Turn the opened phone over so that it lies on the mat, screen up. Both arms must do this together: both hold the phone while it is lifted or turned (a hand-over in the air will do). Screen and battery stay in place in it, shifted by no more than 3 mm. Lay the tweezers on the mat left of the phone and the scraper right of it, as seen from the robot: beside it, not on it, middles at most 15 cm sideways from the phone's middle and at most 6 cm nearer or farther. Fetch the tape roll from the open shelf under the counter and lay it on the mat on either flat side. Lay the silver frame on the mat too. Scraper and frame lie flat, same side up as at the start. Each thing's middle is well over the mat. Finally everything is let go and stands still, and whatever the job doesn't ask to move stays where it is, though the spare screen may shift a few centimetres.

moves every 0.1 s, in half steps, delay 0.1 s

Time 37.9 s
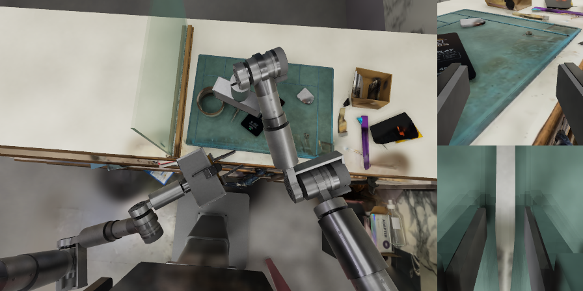C579 R514683322508599515590499456023e549646254 L512666275587515546547501412040e380689204

hold
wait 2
R500484500
R500466500
R516446499
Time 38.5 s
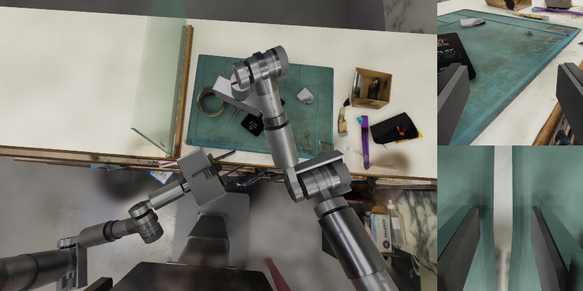C579 R515681322509599515590499456023e549645255 L512666275587515546547501412040e380689204

R532434496502496500500
R574452491502490500525
R609478487500486500525e589528515
R629494486500486500508e607538507
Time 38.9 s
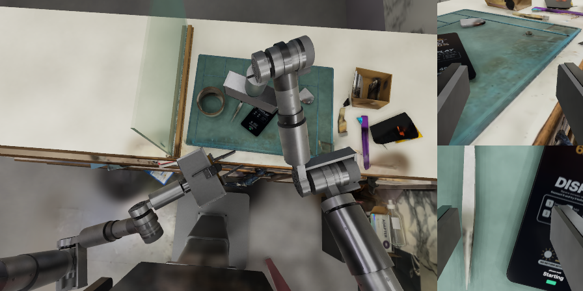C579 R524670319507599515592500462044e556644258 L512666275587515546547501412040e380689204

R643498485502484498500
R643500481502486500500
R643500481500486500500
R641502481500486498500
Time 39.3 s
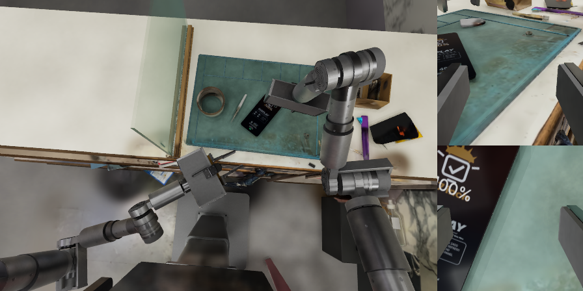C579 R552669316505599516597500474048e578651258 L512666275587515546547501412040e380689204

R645500481500486498500
R645500479500486498500
R645500479500486500500
R633514480500490500500
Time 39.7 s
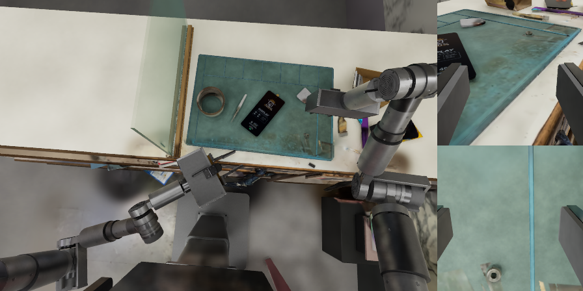C579 R580669311503599517599499488048e600654253 L512666275587515546547501412040e380689204

R621526480500492498500
R581530485
R549528489e546510467
R522518495e527504482
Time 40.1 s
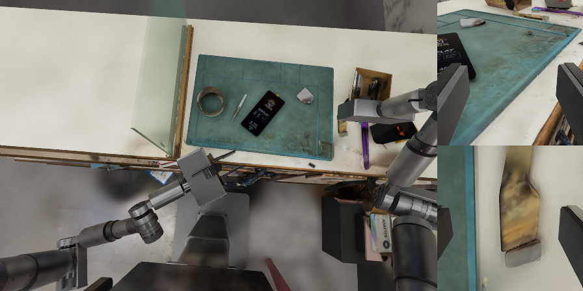C579 R601673308502599517600499493048e615657246 L512666275587515546547501412040e380689204

R512506497
hold
hold
hold
R500518498500502500491
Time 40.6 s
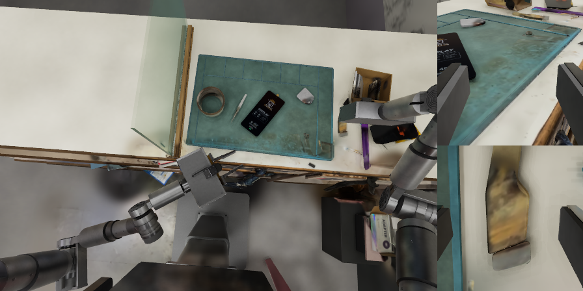C579 R603674308502599517600499493048e618657244 L512666275587515546547501412040e380689204

R502536496500502502491
R502544494
R502548494
R500532496
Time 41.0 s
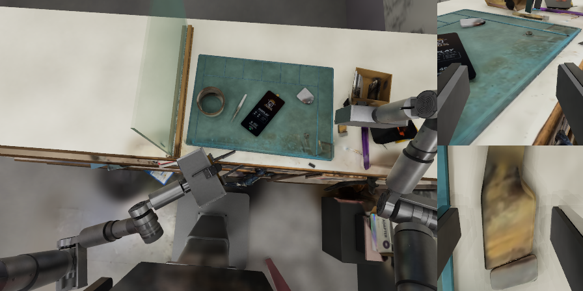C579 R602681308502598517600500492041e618660240 L512666275587515546547501412040e380689204

R500516496
R500506498500502500460e512498495
R500502500500502500460e514494499
R504500500500500498473
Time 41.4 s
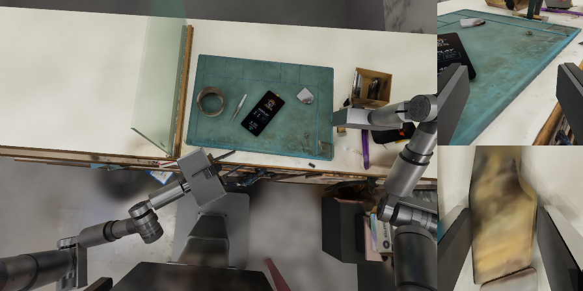C579 R602684307501599517600500492028e619662238 L512666275587515546547501412040e380689204

R502500500500500500473
R500500500500500500473
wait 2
R500484500
R500470500
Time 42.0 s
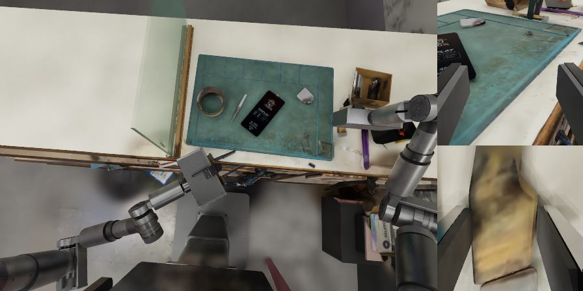C579 R603684307502599517600500492028e620661239 L512666275587515546547501412040e380689204

R484450503
R470434502
R430448504
R396472504
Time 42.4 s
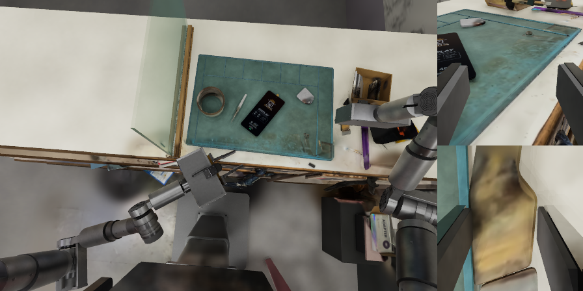C579 R599674307502599516600499491028e617657244 L512666275587515546547501412040e380689204

R372490502e430494538
R364496502e424494535
R380506499
R390514499500498500490
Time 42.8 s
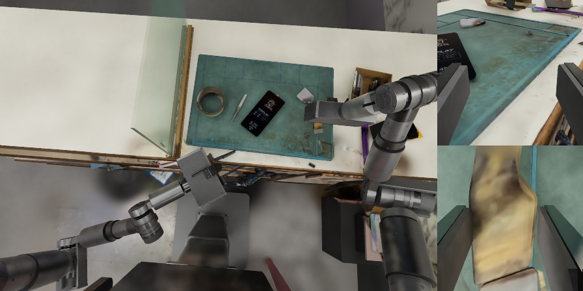C579 R574673307502599517600499491028e603657251 L512666275587515546547501412040e380689204

R432532498
R468548498
R490542497
R498528496
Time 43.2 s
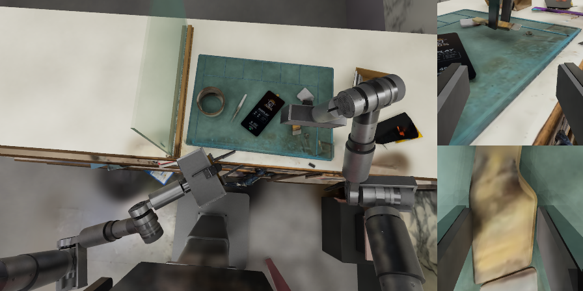C579 R561679307502599517600500492028e595659250 L512666275587515546547501412040e380689204

R500518498
R500514498
R500508500500500500516
R500504500500500500516
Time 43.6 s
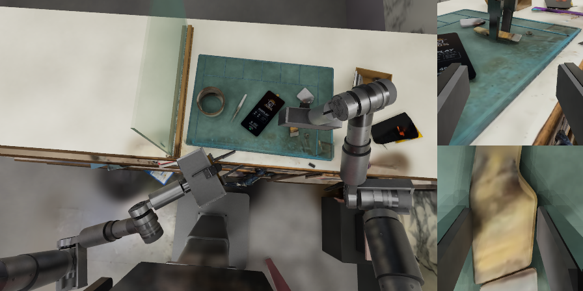C579 R561683307502599517600500492034e595662248 L512666275587515546547501412040e380689204

R500500500500500500510
Re508494503
Re508494503
hold
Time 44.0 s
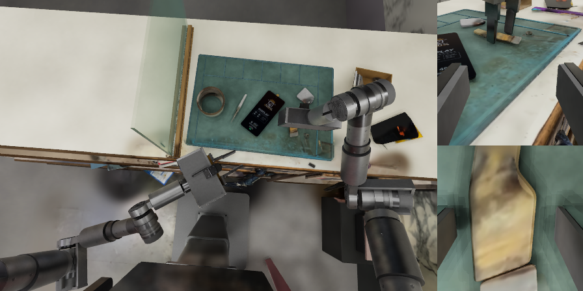C579 R561683306502599517600500491044e595661248 L512666275587515546547501412040e380689204

hold
hold
R500484500
R500468500
R518442493
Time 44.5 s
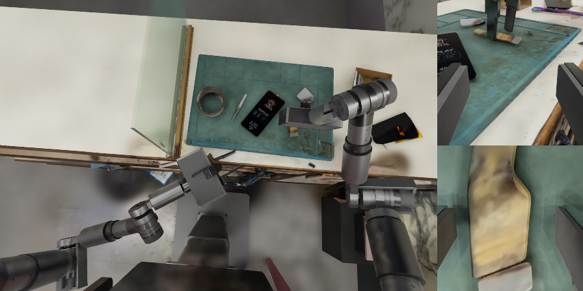C579 R561681307503599517600499491044e596660249 L512666275587515546547501412040e380689204

R535424484
R563432474
R582448465
R567468474
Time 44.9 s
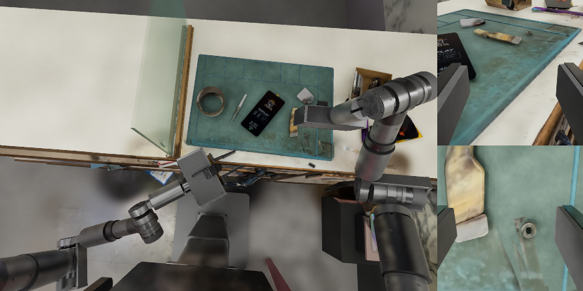C579 R573667300502599516600499491044e602655253 L512666275587515546547501412040e380689204

R541482485e546486497
R520492493e530488500
R510498499
hold
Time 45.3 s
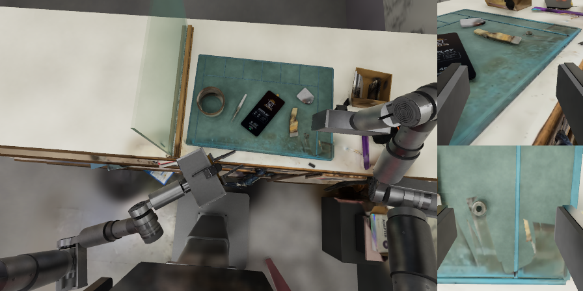C579 R578665298502599517600500491044e609653252 L512666275587515546547501412040e380689204

hold
hold
hold
hold
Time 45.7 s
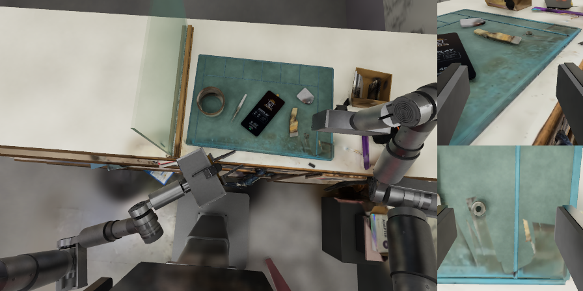C579 R578665298502599517600499491044e609653252 L512666275587515546547501412040e380689204

hold
hold
hold
hold
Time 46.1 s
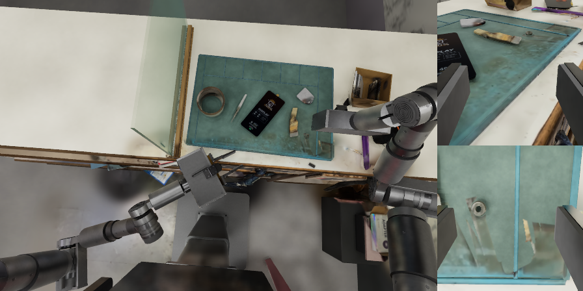C579 R578665298502599517600499491044e609653252 L512666275587515546547501412040e380689204

hold
hold
hold
hold
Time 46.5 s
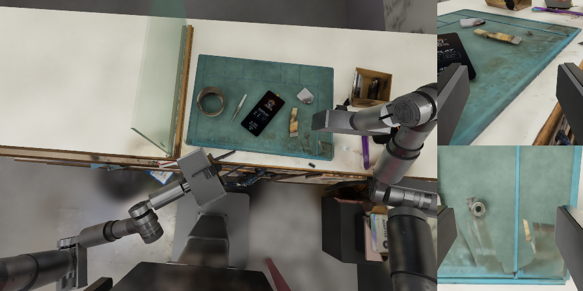C579 R578665298502599517600499491044e609653252 L512666275587515546547501412040e380689204

done
